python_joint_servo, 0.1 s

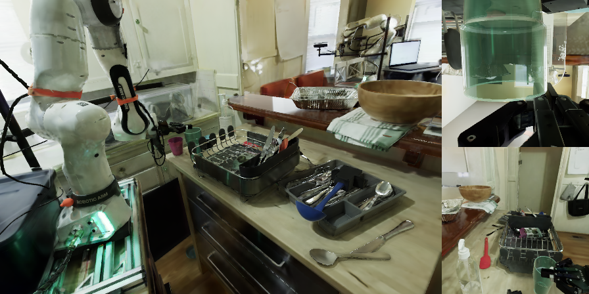R joints 41 17 23 -151 -122 103 165, 385 356 160, 97 13 -21, -13 99 0, 4. Camera 179 -651 515, 30 85 -43, 92 -38 -10
arm.servo_j([0.721, 0.291, 0.395, -2.635, -2.128, 1.802, 2.872])
arm.gripper.move(0.004)

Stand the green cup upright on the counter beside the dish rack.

arm.servo_j([0.647, 0.365, 0.466, -2.596, -2.141, 1.736, 2.887])
arm.gripper.move(0.003)
